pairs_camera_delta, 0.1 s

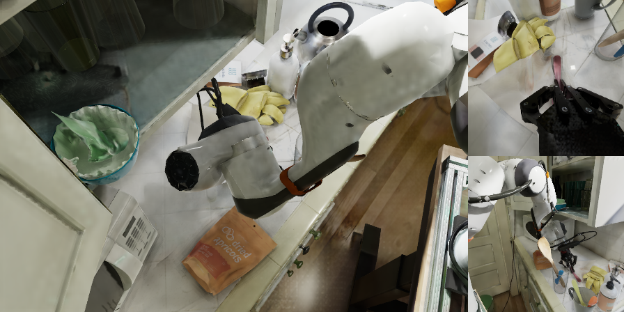R 23 0 955, 32 -8 94, 66 73 -16, 12. Camera 870, 0 -45 -89

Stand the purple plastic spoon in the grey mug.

position x=+19 y=-15 z=-51 rotation rx=+0.4 ry=-2.0 rz=+0.4 grip=-12
